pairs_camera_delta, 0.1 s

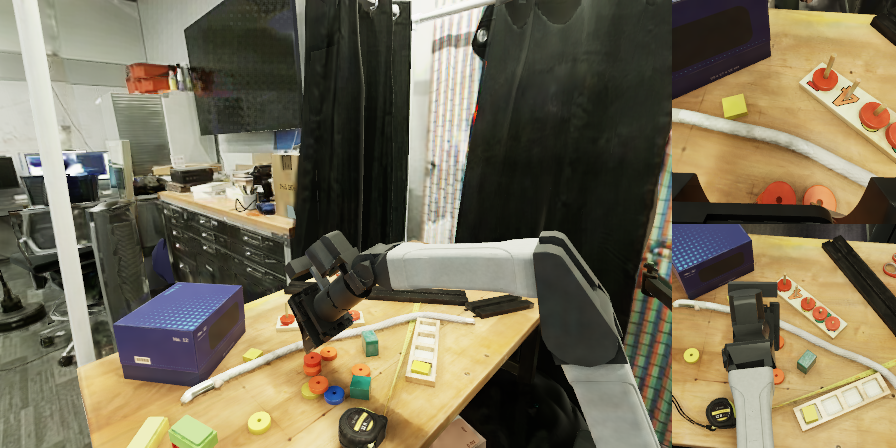R -37 238 650, -50 56 66, 68 -21 70, 46. Camera 447, -4 -97 -25

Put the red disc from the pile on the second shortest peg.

position x=-6 y=+12 z=+3 rotation rx=-0.1 ry=-2.4 rz=-0.5 grip=+1
